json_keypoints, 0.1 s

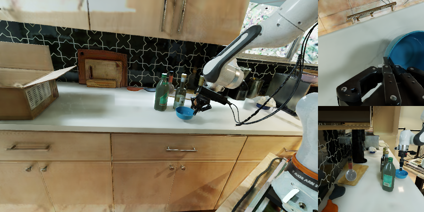R 500 17 58, 20 19 -96, 72 64 27, 3. Camera 51 663 445, 69 -57 -44, -59 -80 10
{"arm": {"points": [476.5, -5.8, 173.3, 491.6, 9.1, 54.6, 508.1, 23.9, 60.8]}}

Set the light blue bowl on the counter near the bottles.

{"arm": {"points": [482.3, 1.0, 164.8, 497.9, 15.1, 46.2, 512.5, 28.4, 51.4]}}
